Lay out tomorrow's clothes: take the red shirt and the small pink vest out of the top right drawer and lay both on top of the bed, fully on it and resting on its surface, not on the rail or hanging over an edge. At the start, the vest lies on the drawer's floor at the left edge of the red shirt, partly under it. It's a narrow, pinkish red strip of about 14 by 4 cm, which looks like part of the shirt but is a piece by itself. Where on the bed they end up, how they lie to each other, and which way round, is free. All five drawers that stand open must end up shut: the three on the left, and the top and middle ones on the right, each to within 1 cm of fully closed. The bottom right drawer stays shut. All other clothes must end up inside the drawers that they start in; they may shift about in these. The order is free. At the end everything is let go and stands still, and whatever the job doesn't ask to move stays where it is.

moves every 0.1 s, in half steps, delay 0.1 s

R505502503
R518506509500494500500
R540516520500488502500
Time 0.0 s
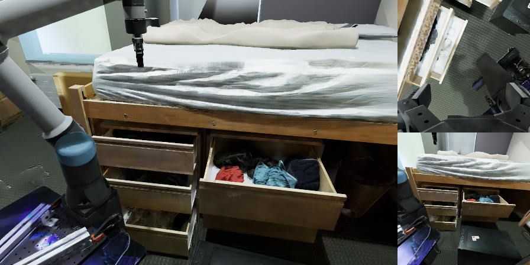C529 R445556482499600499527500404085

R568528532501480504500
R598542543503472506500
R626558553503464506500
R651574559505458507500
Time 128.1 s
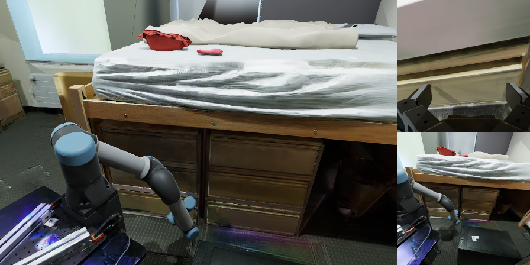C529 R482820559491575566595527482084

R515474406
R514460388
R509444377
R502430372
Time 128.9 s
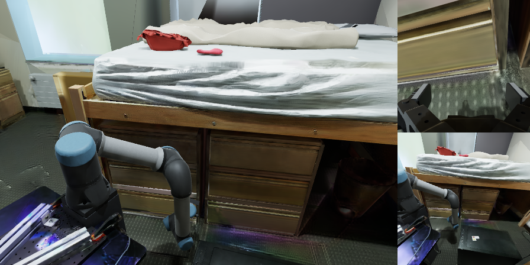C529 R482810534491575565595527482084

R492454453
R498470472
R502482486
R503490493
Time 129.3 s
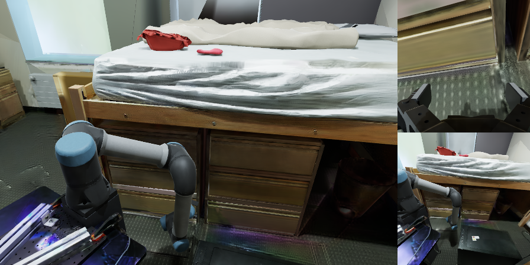C529 R481804527491575566595527482084

R503494495
R504496497
R504496499
R504496499
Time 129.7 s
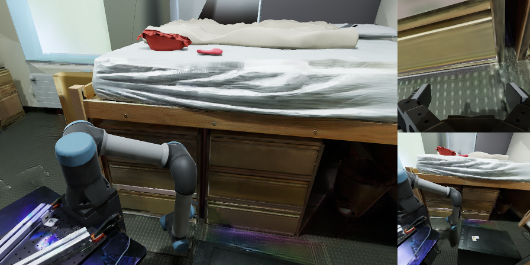C529 R481803527491575566595527482084

hold
hold
hold
hold
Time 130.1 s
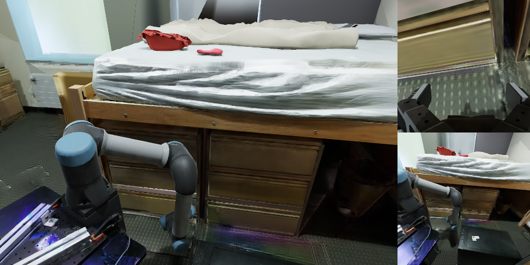C529 R482802527492575566595527482084

hold
hold
hold
hold
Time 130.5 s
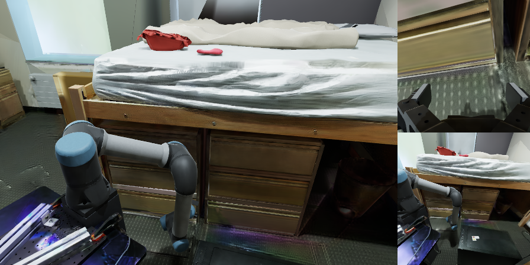C529 R482802527492575566595527482084

hold
hold
hold
hold
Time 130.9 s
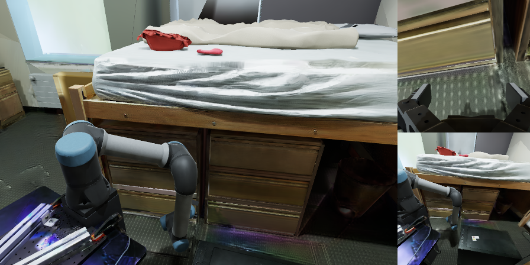C529 R482802527492575566595527482084

hold
hold
hold
hold
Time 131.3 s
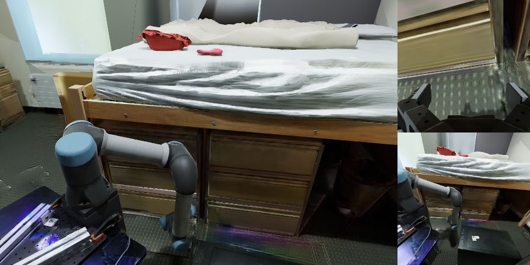C529 R482802527492575566595527482084

done
